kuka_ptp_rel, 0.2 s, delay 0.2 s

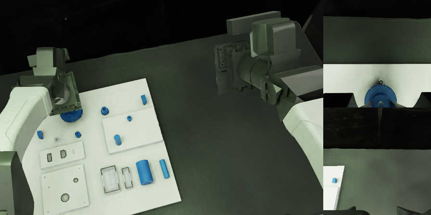R joints -1 73 72 -41 -1 0, 340 -254 227, 75 0 -66, -1 -100 -1, 74. L joints -14 118 91 -33 -8 -13, 460 150 52, 50 2 -87, 2 -100 -1, 30. Camera -2 -2 819, 46 -11 -88, -25 -97 -1

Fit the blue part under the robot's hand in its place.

L: PTP_REL {A1 0.06, A2 0.12, A3 0.24, A4 -0.24, A5 0.24, A6 0.03}
L: GRIP(20.4)
